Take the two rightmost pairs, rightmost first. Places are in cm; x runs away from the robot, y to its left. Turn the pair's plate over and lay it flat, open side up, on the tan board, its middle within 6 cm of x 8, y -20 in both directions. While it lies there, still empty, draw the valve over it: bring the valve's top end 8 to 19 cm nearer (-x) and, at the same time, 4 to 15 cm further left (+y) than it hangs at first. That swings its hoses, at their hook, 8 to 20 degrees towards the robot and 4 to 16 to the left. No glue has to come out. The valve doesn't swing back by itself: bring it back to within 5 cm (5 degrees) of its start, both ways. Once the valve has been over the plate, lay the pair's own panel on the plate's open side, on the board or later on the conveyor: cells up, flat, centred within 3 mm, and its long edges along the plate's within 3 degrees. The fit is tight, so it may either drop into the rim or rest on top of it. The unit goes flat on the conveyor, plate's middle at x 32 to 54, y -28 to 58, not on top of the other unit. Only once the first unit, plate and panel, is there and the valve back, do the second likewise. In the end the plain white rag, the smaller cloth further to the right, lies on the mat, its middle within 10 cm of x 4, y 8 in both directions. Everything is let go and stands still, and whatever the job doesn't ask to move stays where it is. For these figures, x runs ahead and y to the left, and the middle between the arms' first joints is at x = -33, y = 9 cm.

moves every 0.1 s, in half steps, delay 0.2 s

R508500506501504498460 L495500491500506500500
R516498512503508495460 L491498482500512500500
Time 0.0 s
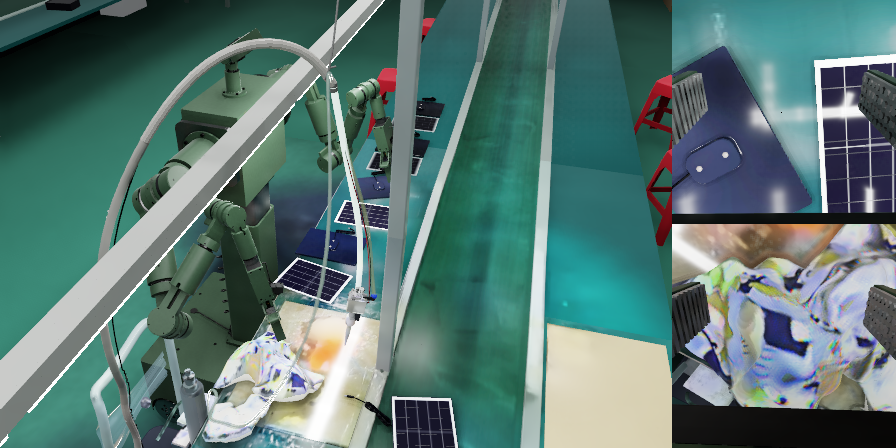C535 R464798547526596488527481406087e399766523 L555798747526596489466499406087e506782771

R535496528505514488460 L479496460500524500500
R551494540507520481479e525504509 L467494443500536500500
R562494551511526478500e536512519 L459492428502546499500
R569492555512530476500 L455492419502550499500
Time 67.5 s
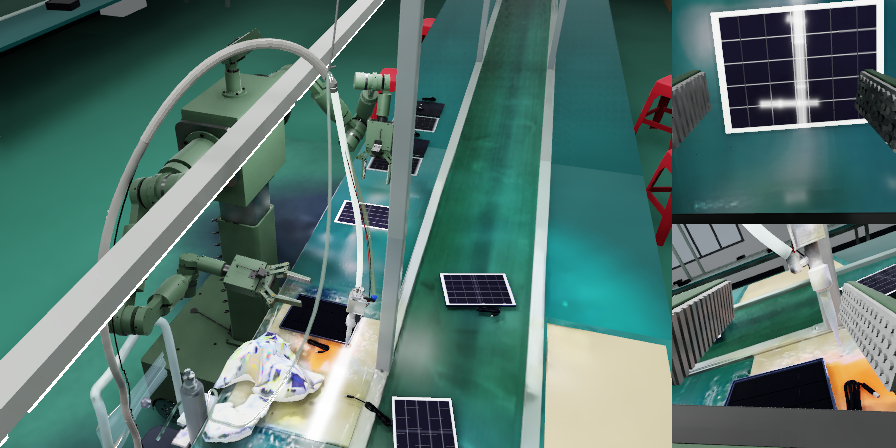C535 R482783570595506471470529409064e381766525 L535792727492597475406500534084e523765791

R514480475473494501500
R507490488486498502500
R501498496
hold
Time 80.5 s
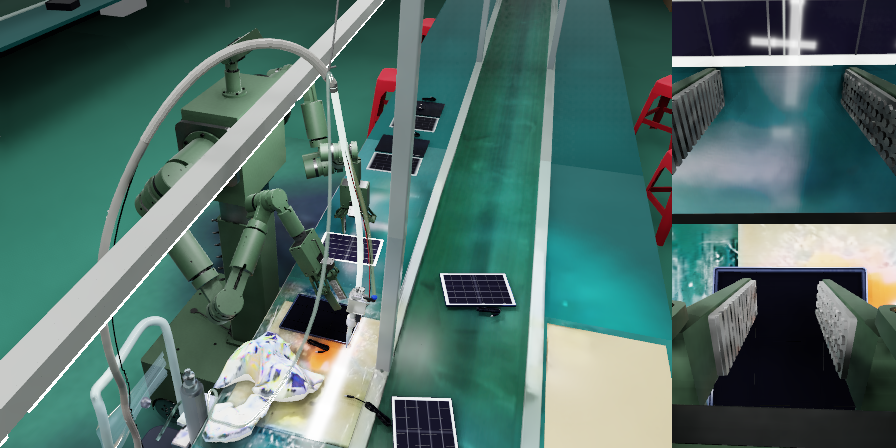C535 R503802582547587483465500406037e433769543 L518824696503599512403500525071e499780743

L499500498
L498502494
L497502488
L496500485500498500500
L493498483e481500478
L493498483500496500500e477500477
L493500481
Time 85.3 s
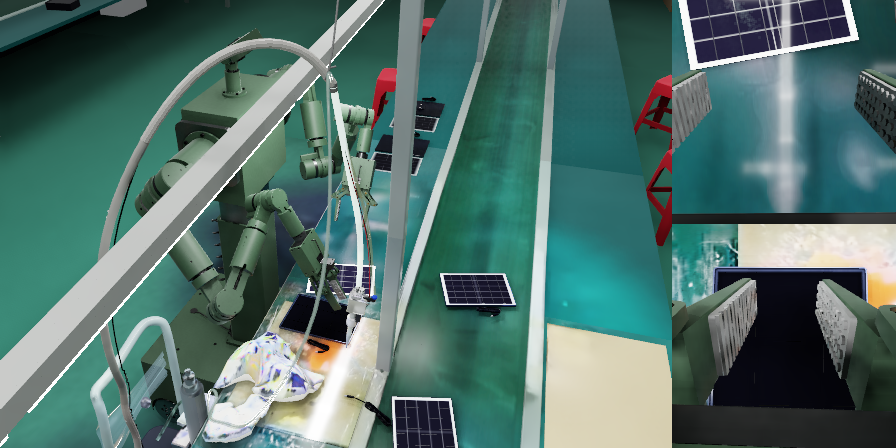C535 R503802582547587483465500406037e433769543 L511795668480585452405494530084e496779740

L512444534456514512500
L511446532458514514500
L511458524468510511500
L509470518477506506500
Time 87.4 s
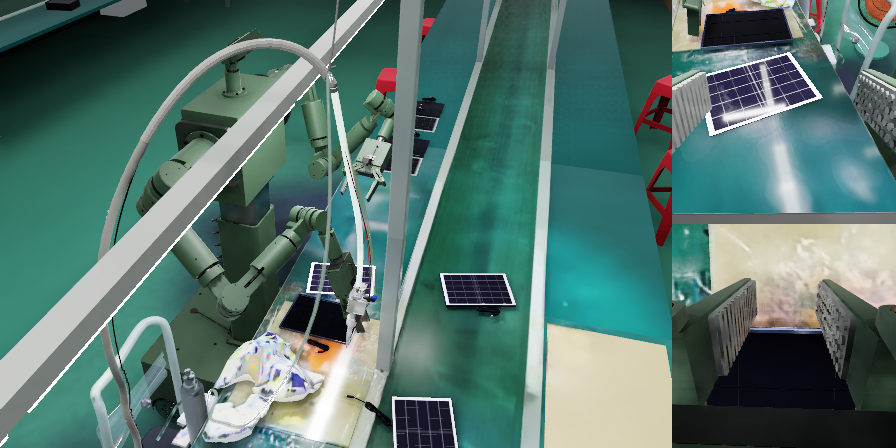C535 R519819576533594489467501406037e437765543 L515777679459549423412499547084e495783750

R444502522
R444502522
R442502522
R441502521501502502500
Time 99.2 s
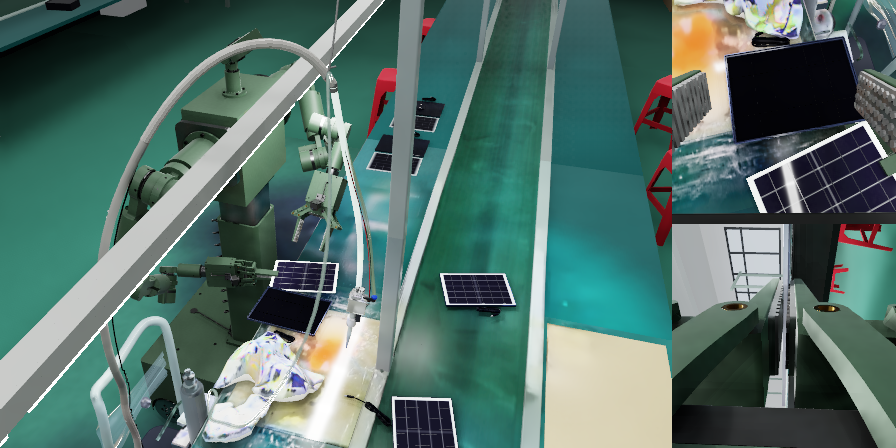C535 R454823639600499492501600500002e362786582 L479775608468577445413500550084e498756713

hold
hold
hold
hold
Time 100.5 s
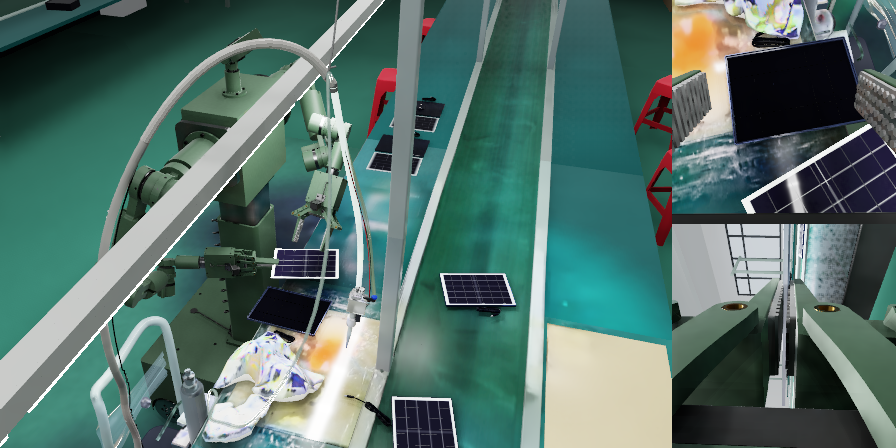C535 R454811639600501498499600500002e359784572 L480775608468577445413500550084e500755714

R479498404503524512498
R478502400501526512498
R478504400501524512498
R481504416501520510498
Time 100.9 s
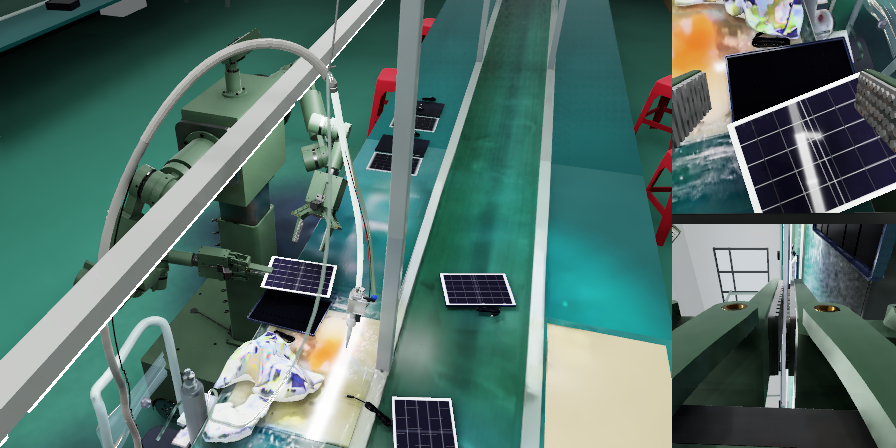C535 R451808621598507482493600502002e354780566 L480775608468577445413500550084e500755714

R484502430500518508498
R489502453501512504498
R493502475501506502498
R497500490
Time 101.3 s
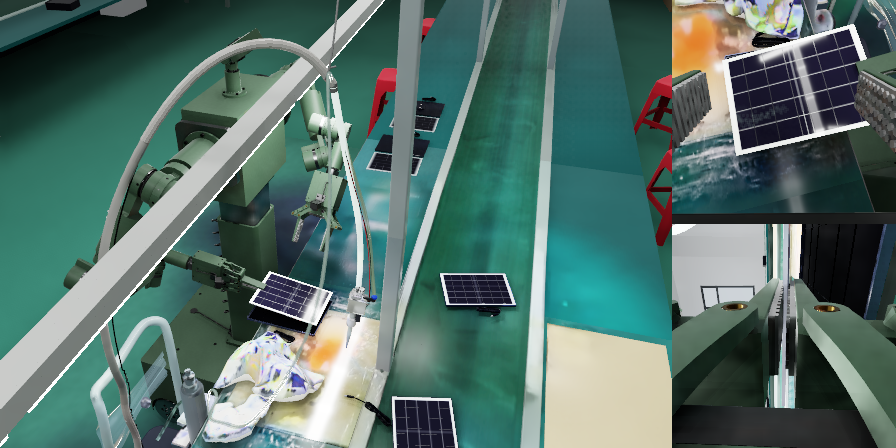C535 R447808605594514469487599504002e350777562 L480775608468577445413500550084e500755714

hold
hold
hold
R500504500
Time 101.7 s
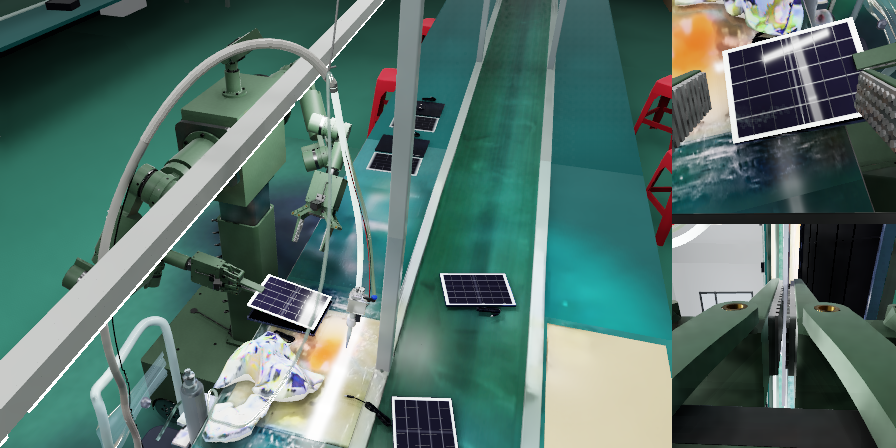C535 R446809602593515467486599505002e350776561 L480775608468577445413500550084e500755714

R499508498
R499512498
R500514500
R500512500
R500512500
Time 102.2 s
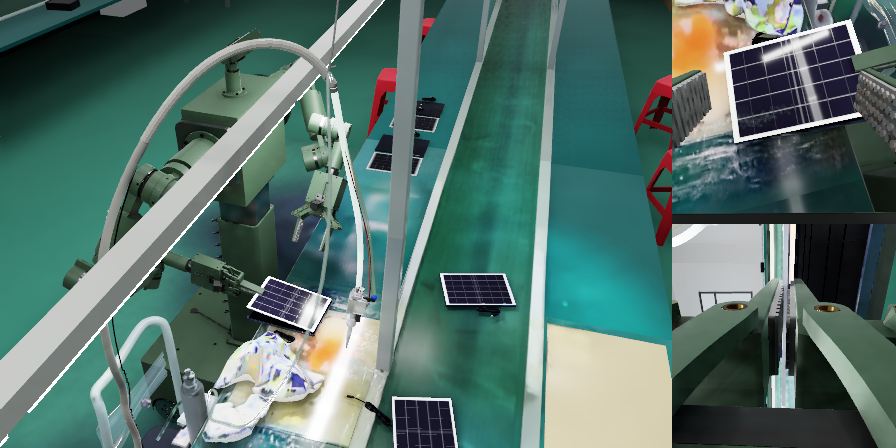C535 R446811602593515467486599505002e350776561 L480775608468577445413500550084e500755714

R500506500
hold
hold
hold
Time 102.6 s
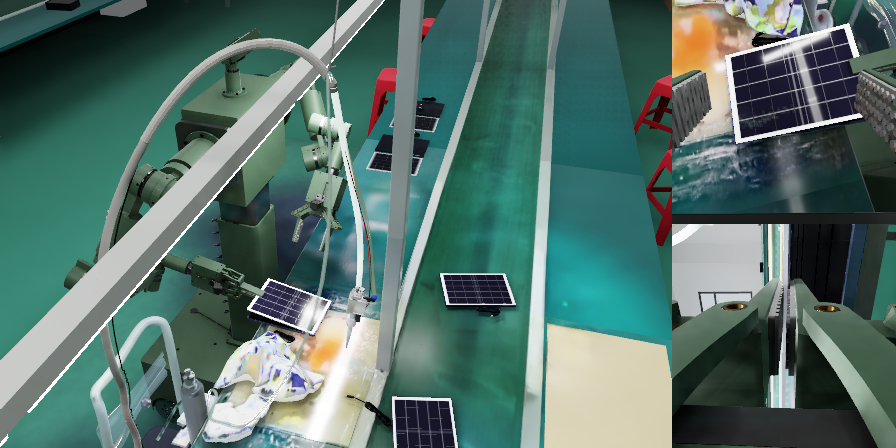C535 R446812602593515467486599505002e350777562 L480775608468577445413500550084e500755714

R500502500502500506518
R502502499503500510518
R502502499508500521516
R502504499511500530500
R499504498509500526500
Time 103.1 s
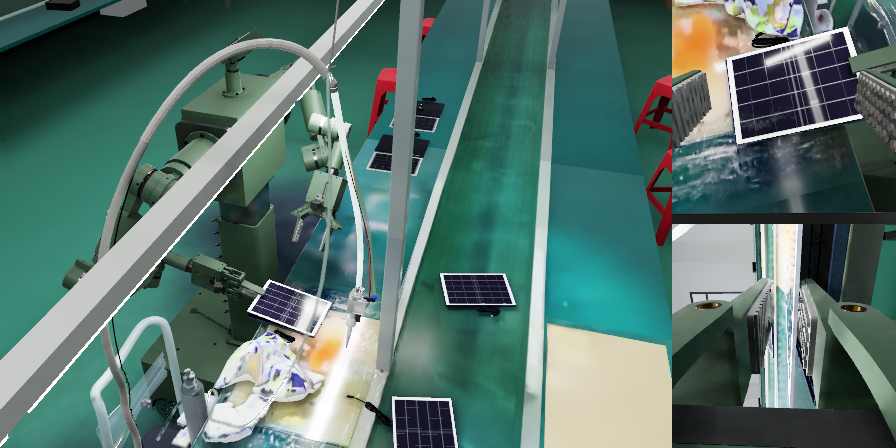C535 R447813602592521467480598507017e349776561 L480775608468577445413500550084e500755714

R499504498508500523500
R498502501506500515500
R496500501504500505500
R487502504
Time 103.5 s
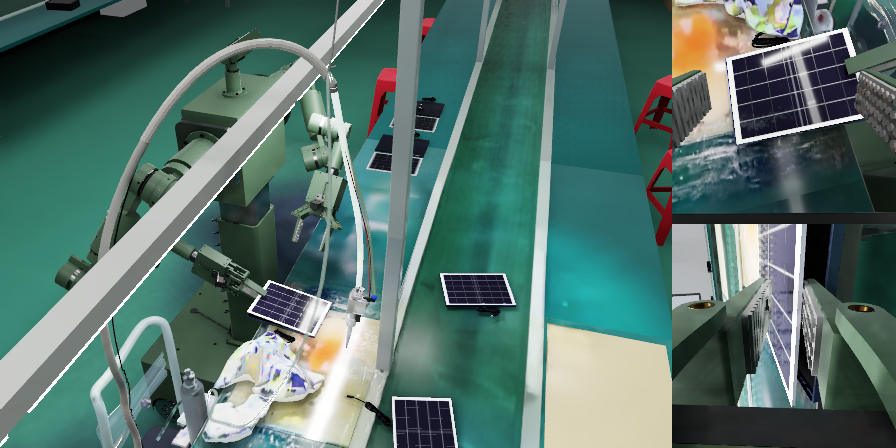C535 R447813602586540469462592513018e346773559 L480775608468577445413500550084e500755714

R477502508
R472500512
R468500513
R474504509498500492517
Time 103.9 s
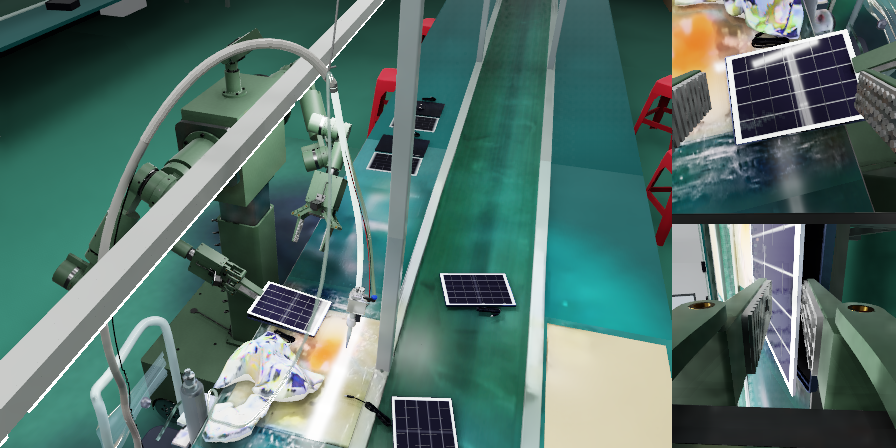C535 R443813603586541470461591513018e345772559 L480775608468577445413500550084e500755714

R479508508496500487517
R486516508490500472513
R490522507486500458500
R491522507484498459500
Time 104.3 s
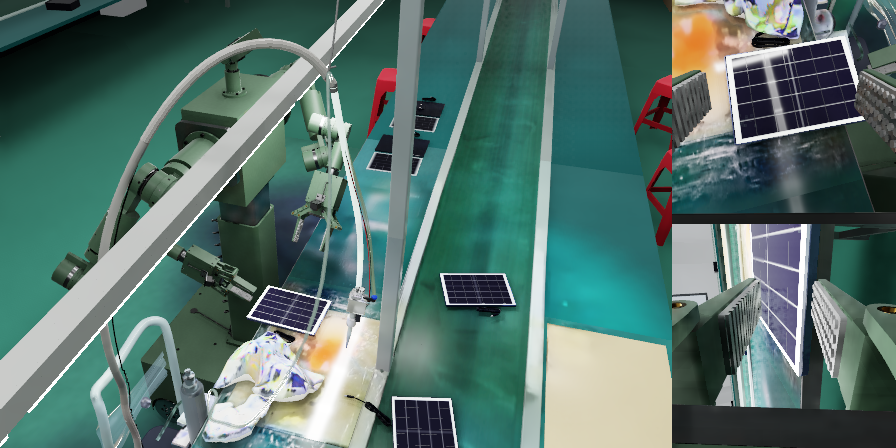C535 R438815605589533468469595511033e345773561 L480775608468577445413500550084e500755714

R491520507485498463500
R496512507491500475500
R500506506497500488500
hold
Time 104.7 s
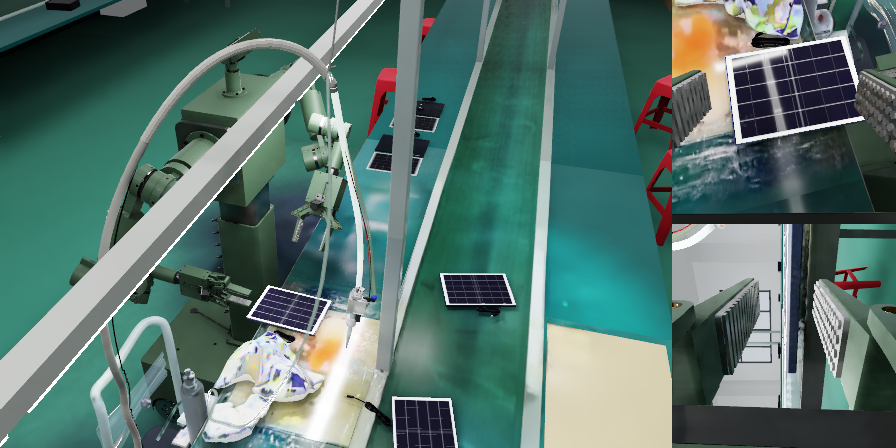C535 R436819605594503467497600501034e352780569 L480775608468577445413500550084e500755714

hold
hold
hold
hold
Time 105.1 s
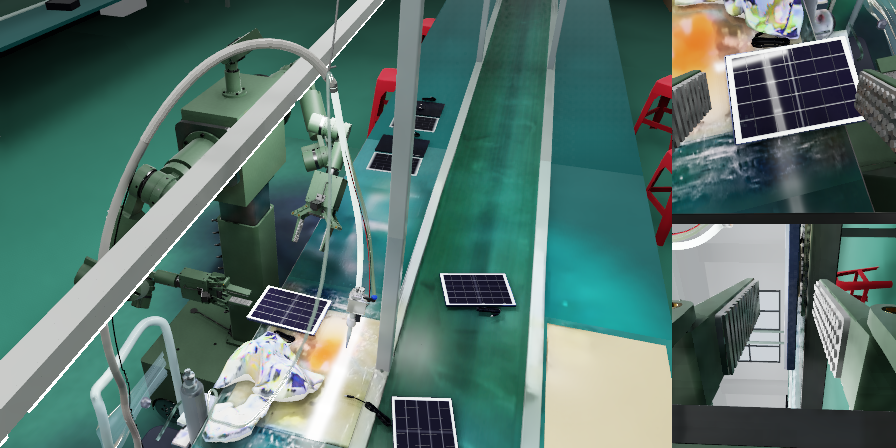C535 R436819606594500467501600501034e353781572 L480775608468577445413500550084e500755714

hold
R505500496
R509500495
R521502492
R530504489
R532502487
R532502487
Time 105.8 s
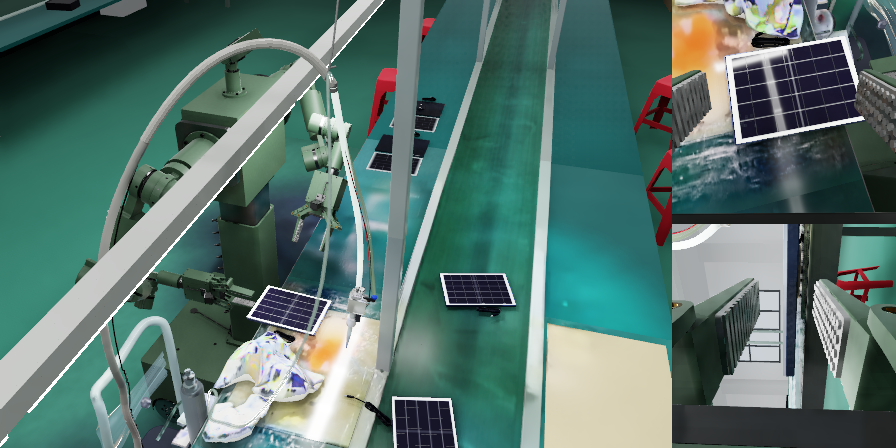C535 R439820605594500467501600501034e355782570 L480775608468577445413500550084e500755714

R526502491
R519502493
R509502495498500501466
R502500499498500501466
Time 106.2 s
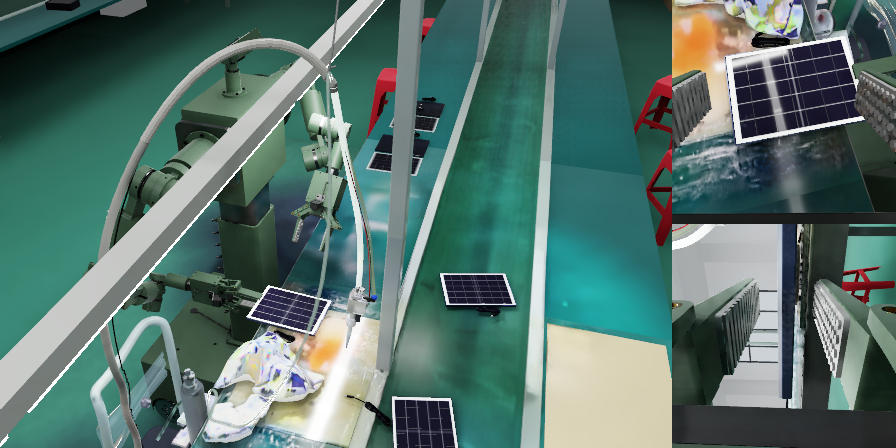C535 R445820603594500467501600501034e357783568 L480775608468577445413500550084e500755714

R500500500500500500477
R500500500500500500491
R500500500500500500491
R500500500500500500491
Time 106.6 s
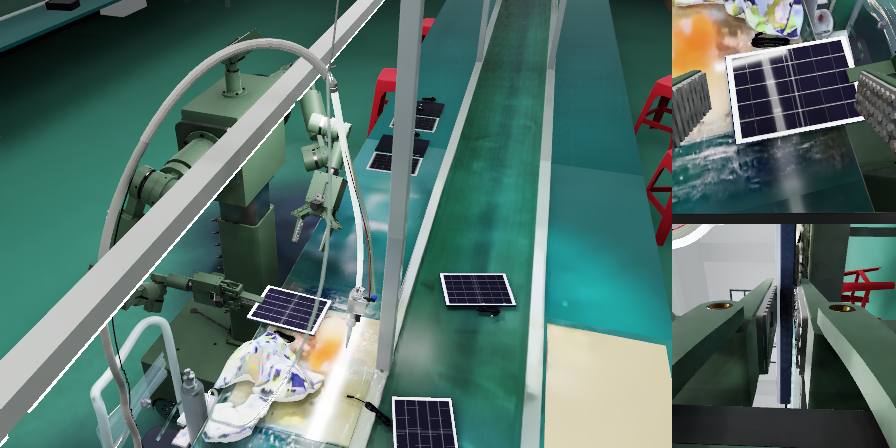C535 R446820602594500467500600500009e358783568 L480775608468577445413500550084e500755715

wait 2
R500490500 L506500513
R500480500 L511498526
R506462500 L525500553497498503500
R515446500 L537500579493498504500e540546570
R542448503501498502491 L547502601491496505500e543554588
R566454505501496504491 L555502614491496505500
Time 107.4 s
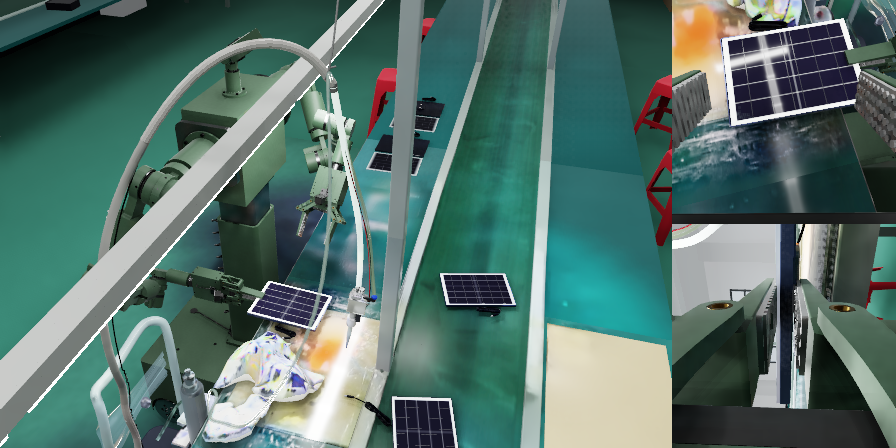C535 R447814603594500467500600500009e358782565 L483775617468576443413500549084e503760720

R592466503504494505491 L556504617491498505500
R612478506504494507491 L556502617491498505500
R617482503502494506491 L555502615491496505500
R618484498502494506491 L553502616491496505500
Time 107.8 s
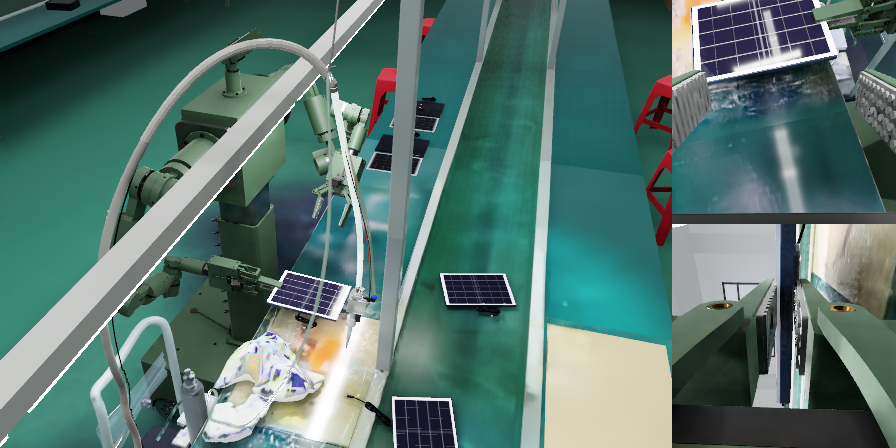C535 R463806604595505471496600502009e362783560 L495775641466570438412500548084e509771740

R616488484502496506491 L553500616491498507500
R615490474503498503491 L555500615491498505500
R613494466503502503491 L556502617493496504500e490518575
R613496458501502504491 L556502617493496504500e487514572
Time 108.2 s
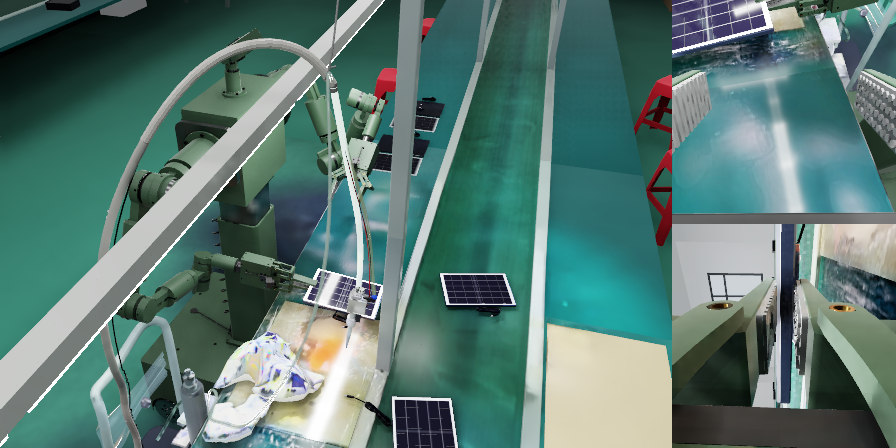C535 R488804603596510475490599503009e374786557 L506775667464564432411500547084e509778759

R612496456501502504491 L554500612491496505500
R612496456 L553500608491496505500
R615498458501502504491 L540500584493496504500
R614498456 L530500562497498503500
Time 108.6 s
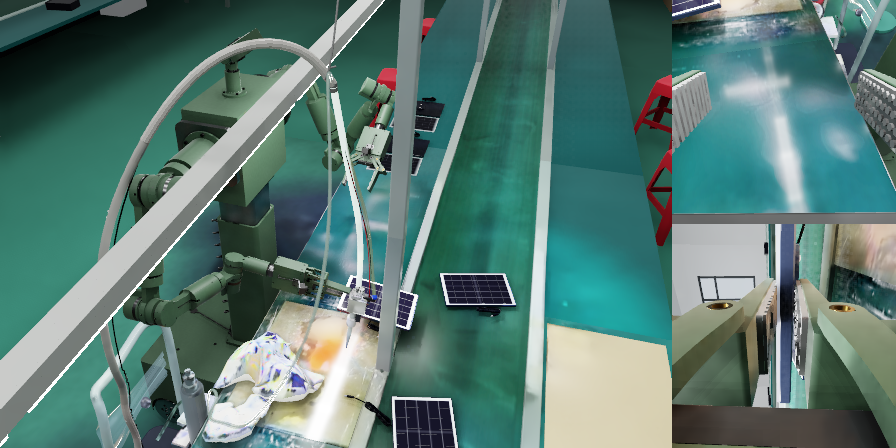C535 R512805594595514474487599504009e388787555 L518775691464559428411500545084e507780775

R612496456501502504491 L515502533
R612496454502502506491 L507500510
R614496456 L501500504
R612496456501502504491
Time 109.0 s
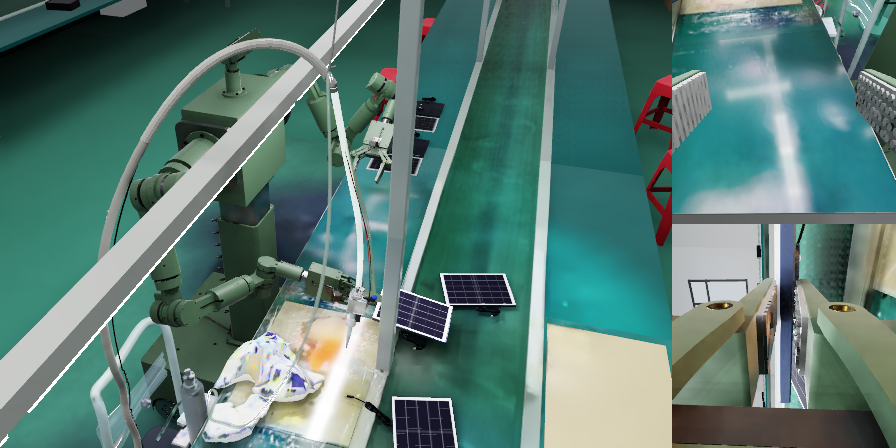C535 R537805585595518473483598505009e404786554 L523775702464556426410500544084e507780782

R601496461
R590496466502502501491
R561508475
R537514485501500502491
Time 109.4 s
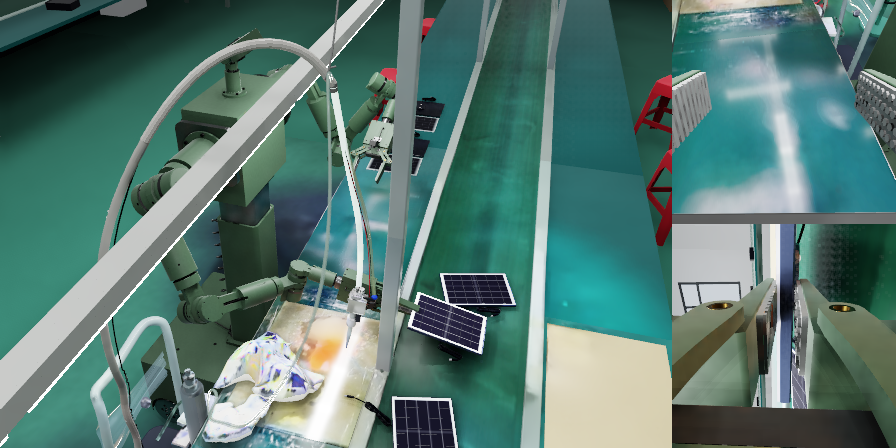C535 R559806576594521472480598506009e418782554 L523775702464556426410500544084e507780783

R517524493
R506528498
R500528500
R500522500
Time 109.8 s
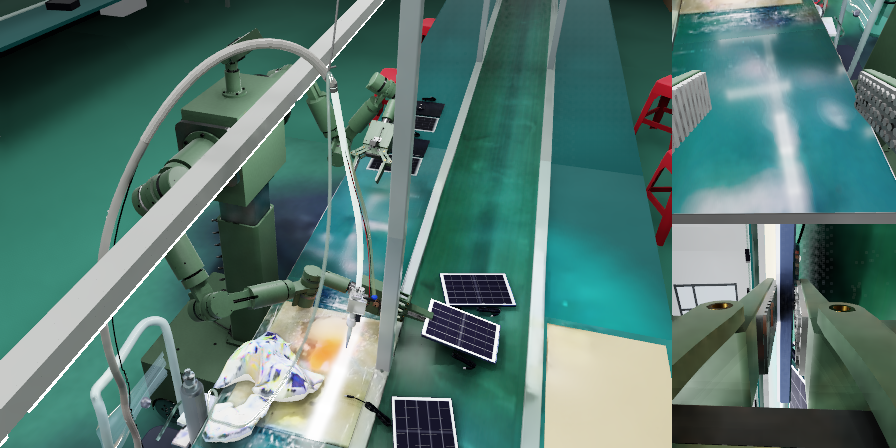C535 R566810573593522472479597507009e424781555 L523775702464556426410500544084e507780783

R500512500
R501504502
hold
hold
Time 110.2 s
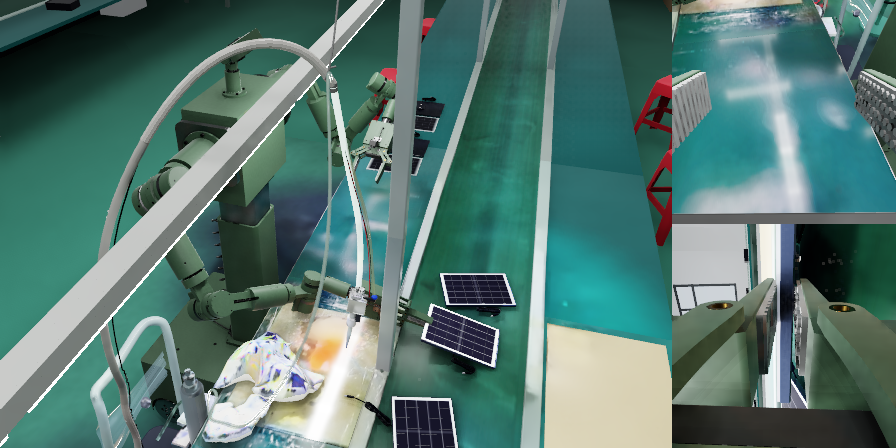C535 R566813573593522472479597507009e424781556 L523775702464556426410500544084e507780783

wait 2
R500504500502500508523
R502506499504500513523
R506512498510500528520
R508516498514500542505
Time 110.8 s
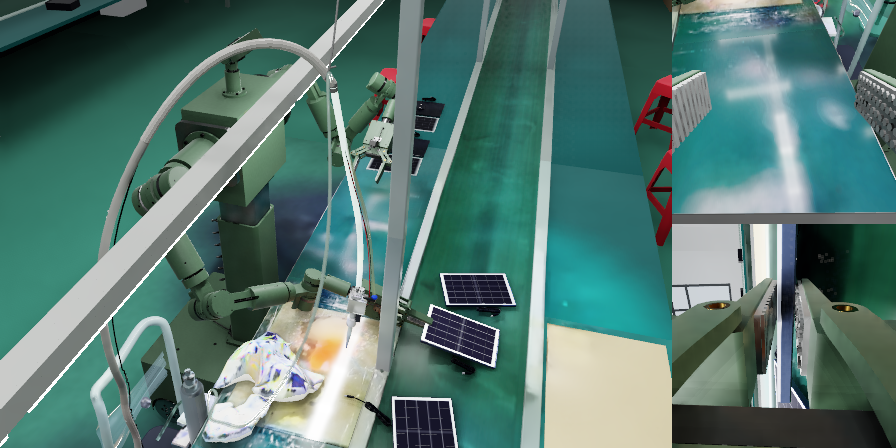C535 R566814574592526472475596508018e425780556 L523775702464556426410500544084e507780783

R509512502513500538500
R509510502511500532500
R506504500507500519500
R502496501504500507500
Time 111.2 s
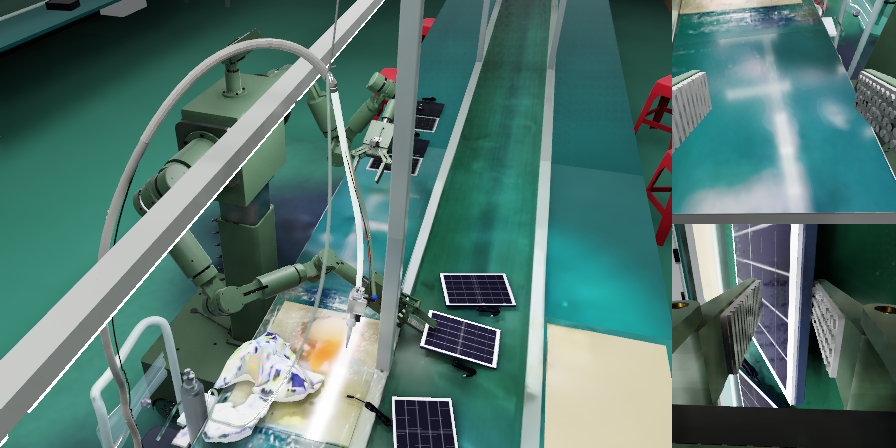C535 R567819573581553476449585515031e431777556 L523775702464556426410500544084e507780783

R487498504
R477498506
R475496507500500500540
R477488506500500500540
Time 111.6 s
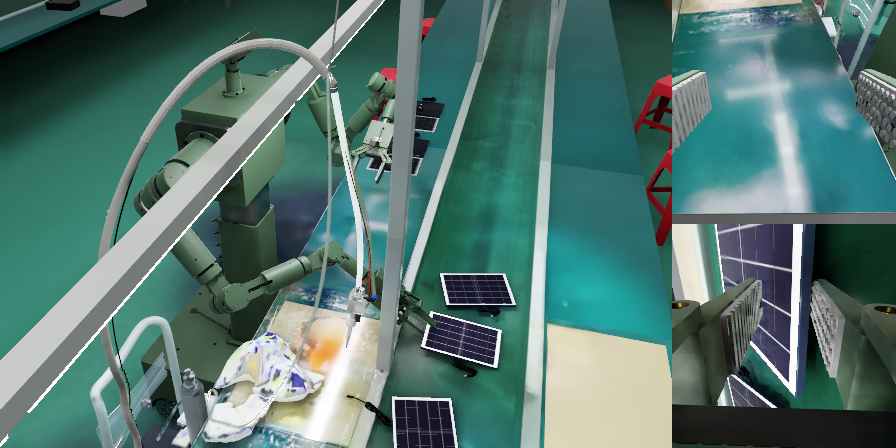C535 R566818574578559477444581518031e434775556 L523775702464556426410500544084e507780783

R477470506500506500540
R478452504501512502525
R470438511504524505513
R460430513504532507506
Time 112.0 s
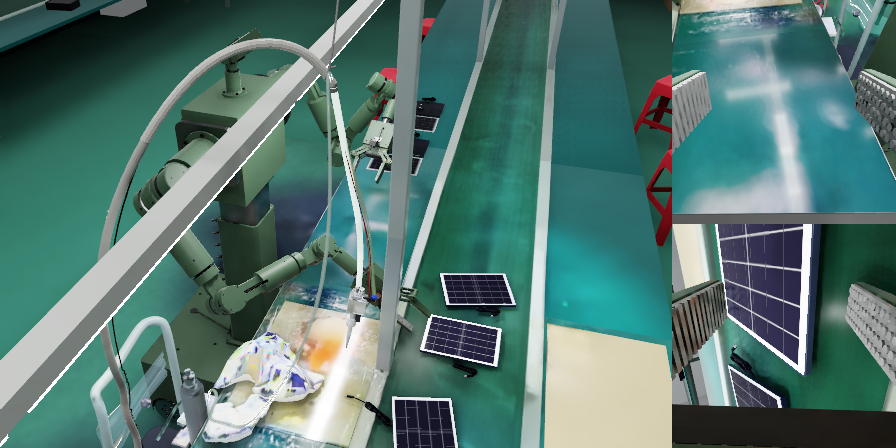C535 R561814575577559474444581519075e433776557 L523775702464556426410500544084e507780783

R467442517504528505500
R473458514503526503500
R484478509502516501500
R495490505
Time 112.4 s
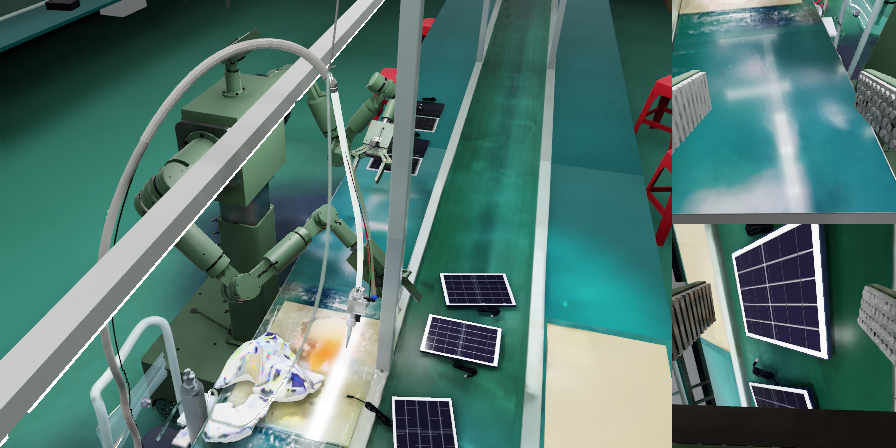C535 R553802577566563460446578533082e441774566 L523775702464556426410500544084e507780783

hold
hold
hold
hold
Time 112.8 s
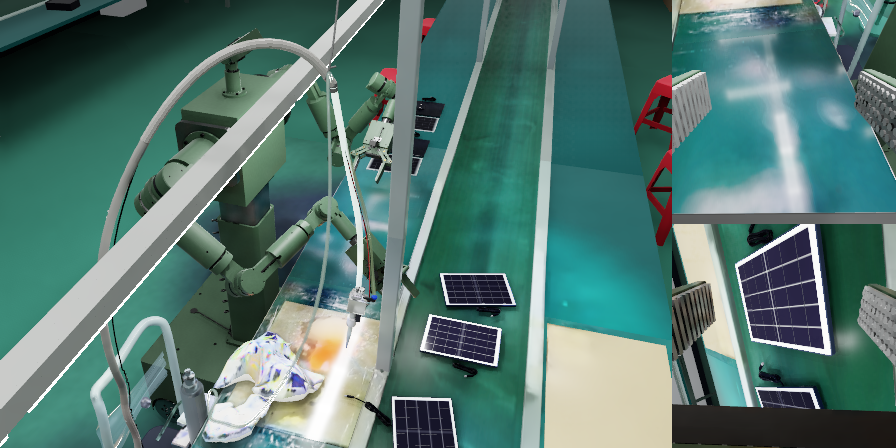C535 R551800578565564458447577536082e443773570 L523775702464556426410500544084e507780783

R492498502497494505500
R485496506494488508500
R464490512487476514500
R446486515483462519500
R433482519478452525500
R423480522475448528500
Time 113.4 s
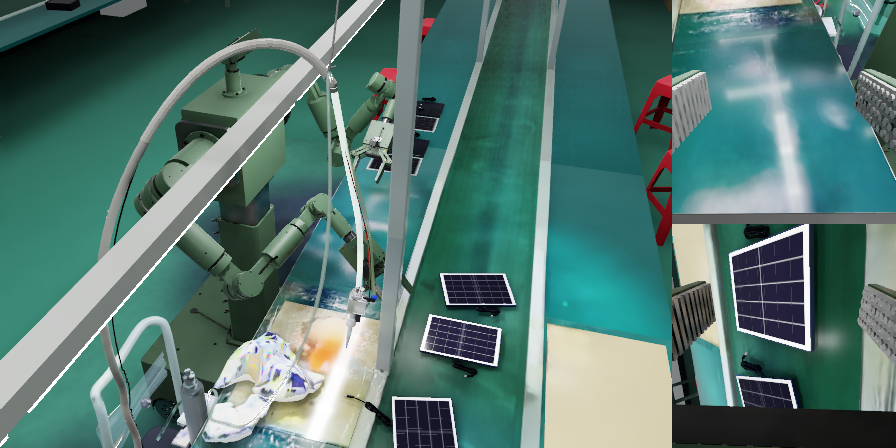C535 R546798580565566463437574522082e442773566 L523775702464556426410500544084e507780783

R423478523475446528500
R423480523475446528500
R423478523475446528500
R423478523475446528500
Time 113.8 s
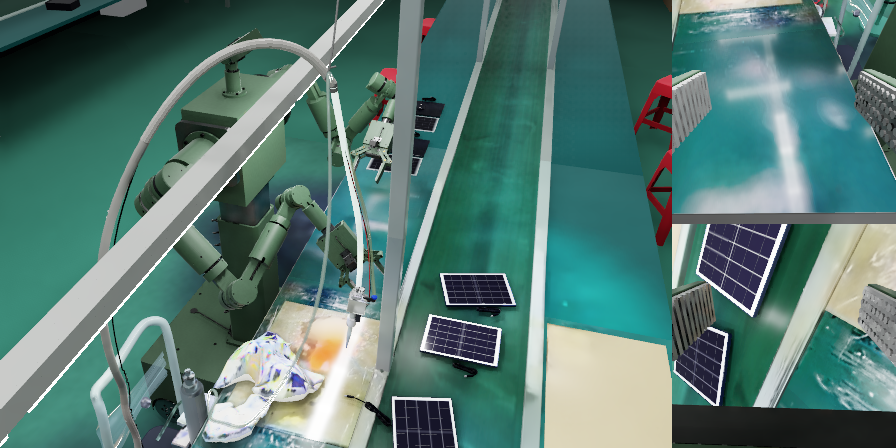C535 R529794584562574475422558479082e440772557 L523775702464556426410500544084e507780783

R422478511476448525500
R423478501478450525500
R421482470481456522500
R420486445485460519500
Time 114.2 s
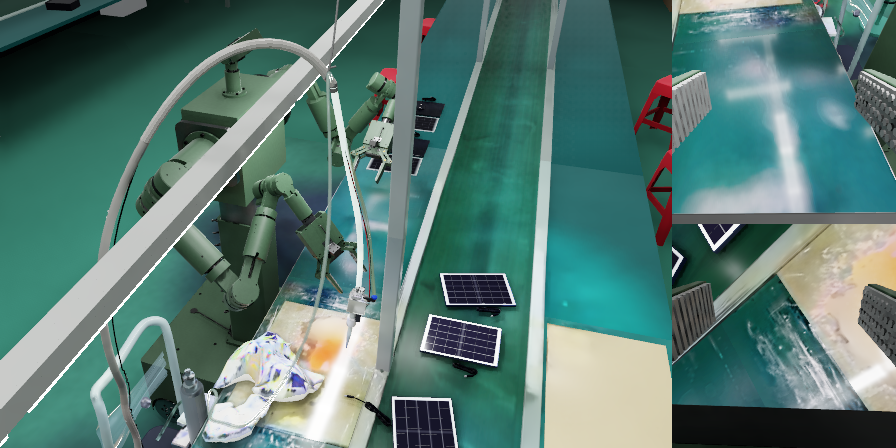C535 R514790588555582483427537443082e442768553 L523775702464556426410500544084e507780783

R420488421488466518500
R419488404490470515500
R418492398490472515500
R416492399490474515500
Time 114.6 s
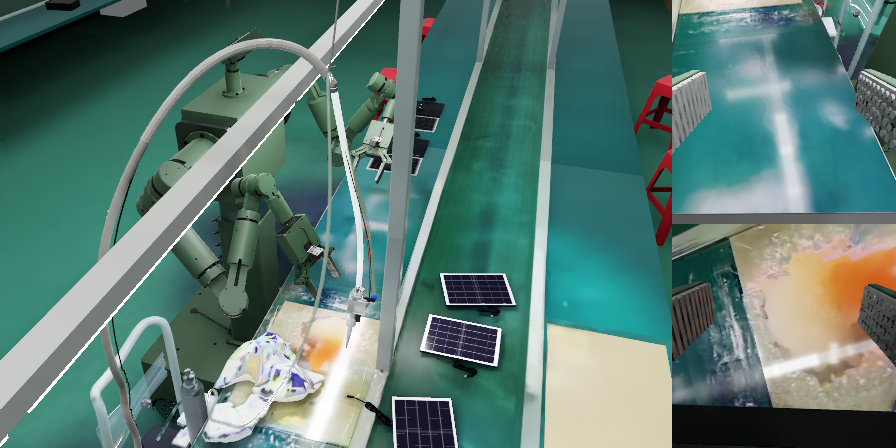C535 R494786575545589489447517417082e435765540 L523775702464556426410500544084e507780783

R420494398491482513500
R423496395493490510500
R426500392496502507500
R429504389499514504500
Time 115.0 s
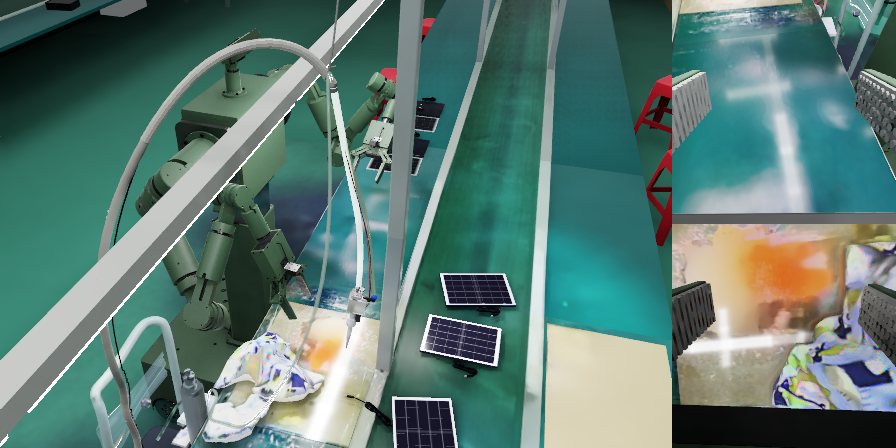C535 R477785553538592490461505408082e416763526 L523775702464556426410500544084e507780783

R431508386499520502500
R431510386499522502500
R429510389499522504500e399500503
R429510389499522504500e411500510
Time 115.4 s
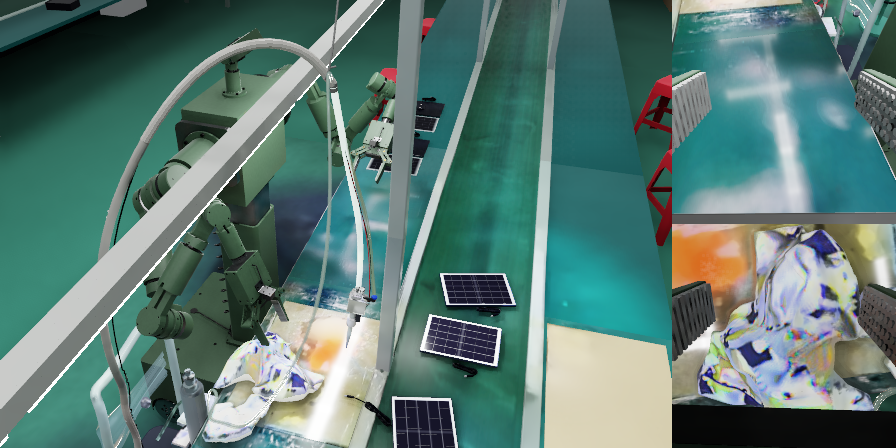C535 R462786529534593485453503412082e392762520 L523775702464556426410500544084e507780783

R434508392499522502500
R436508396499522502500
R448508419501516502500
R461506440501512502500
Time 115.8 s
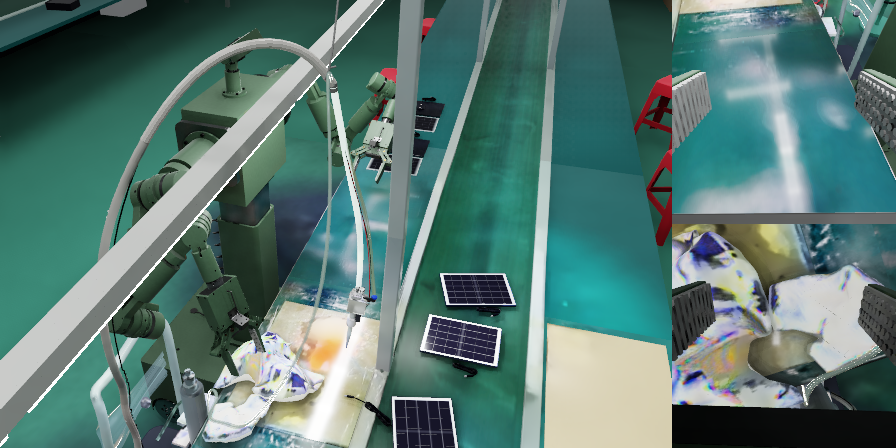C535 R448787505529593479439501421082e374762521 L523775702464556426410500544084e507780783

R478504467500508500500
R492502488
hold
hold
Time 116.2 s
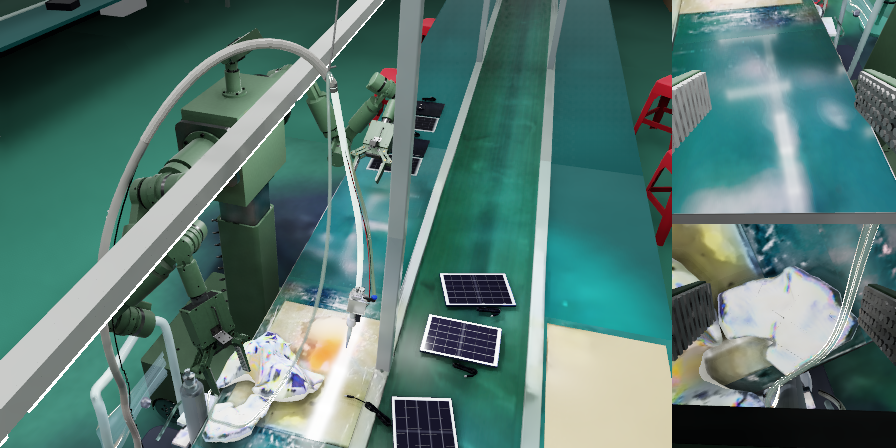C535 R441788494527593476433501426082e368761523 L523775702464556426410500544084e507780783

hold
hold
R499512502504500505489
R499524502507500509489
R499552504515500517491
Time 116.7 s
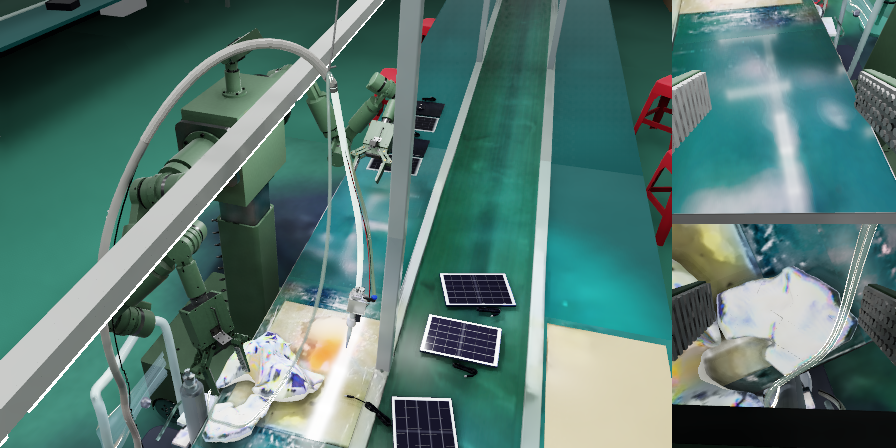C535 R441789494526594477433501426082e368761523 L523775702464556426410500544084e507780783

R496578509523500525500
R496582509524500527500
R498580509521500523500
R501562504513500515500
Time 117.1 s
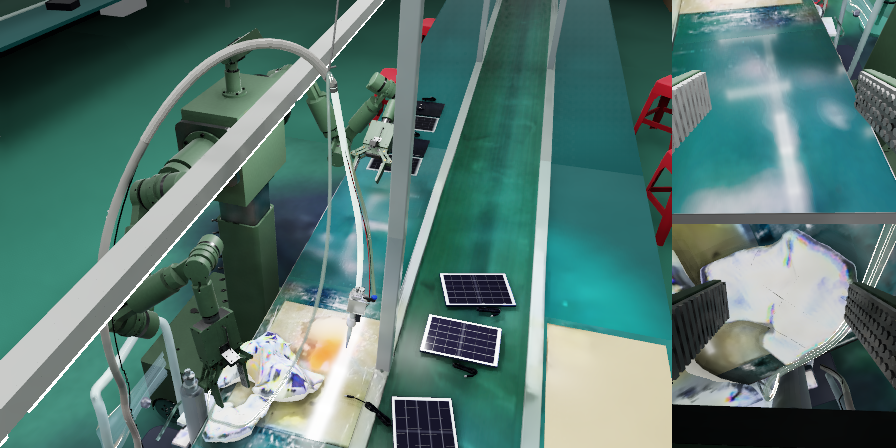C535 R440802495512599490433501426069e372761521 L523775702464556426410500544084e507780783

R501546502506500507500
R501526502
R499510502
Re490490494
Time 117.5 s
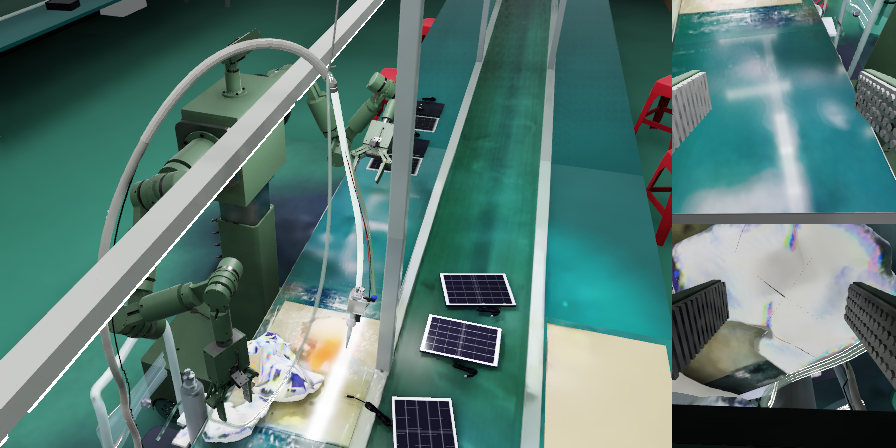C535 R440813496503600498433501426069e377762521 L523775702464556426410500544084e507780783

Re492488494
hold
hold
hold
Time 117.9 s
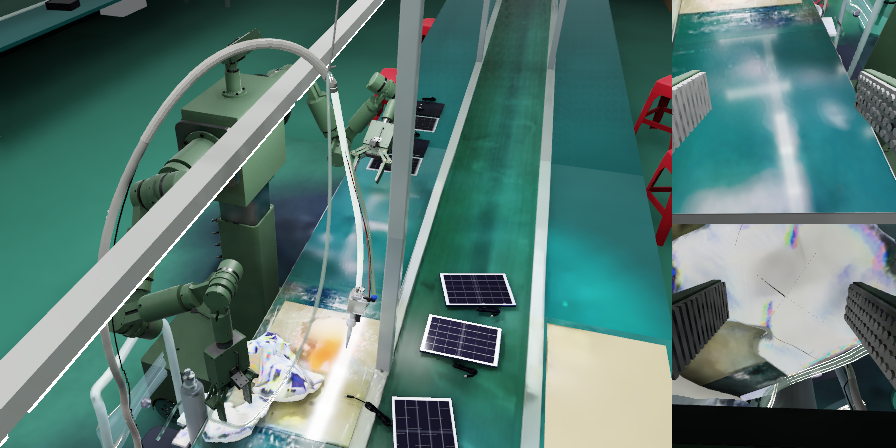C535 R440814496503600498433501426069e375761521 L523775702464556426410500544084e507780783

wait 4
R500502500
R500504500
R500506500
R500504500
R500504500
R500504500
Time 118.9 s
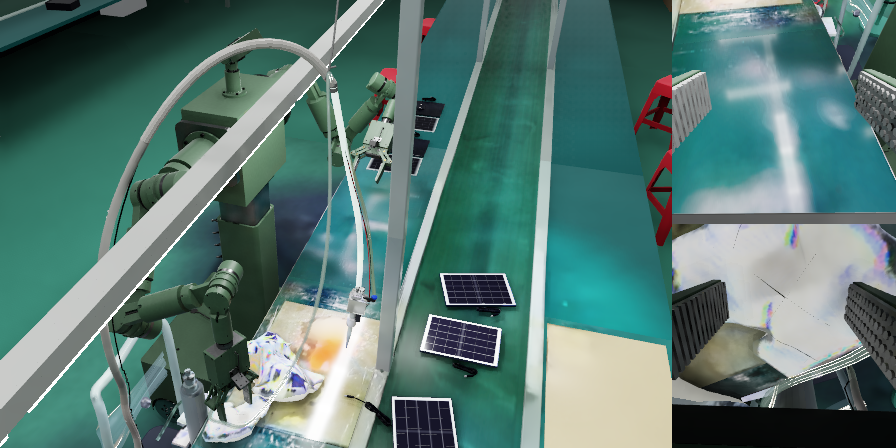C535 R440815496503600498433501426069e375761521 L523775702464556426410500544084e507780783

R500504500e490488494
R500506500e490488494
R498504499
R498504501
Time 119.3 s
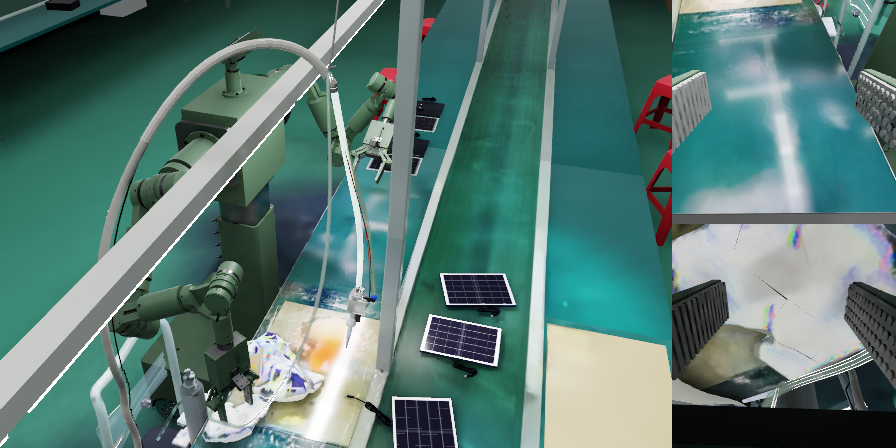C535 R440816497503600498433501426069e374760520 L523775703464556426410500544084e507780783

R500504500
R500504500
R500506500
R500504500
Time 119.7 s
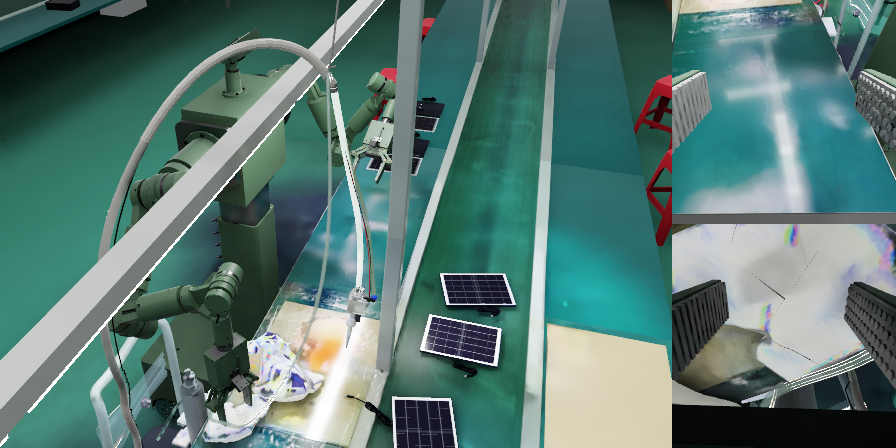C535 R440817496503600498433501426069e373760520 L523775703464556426410500544084e507780783

R500504500e492490494
R500504500e492488494
R500500500
R500500500
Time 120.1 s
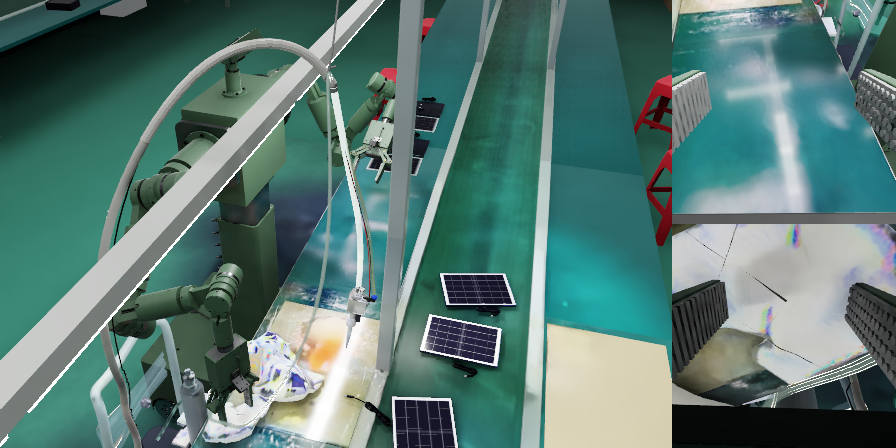C535 R440817496503600498433501426070e373759520 L523775703464556426410500544084e507780783

hold
hold
R500498500500500500477
R500498500500500500477
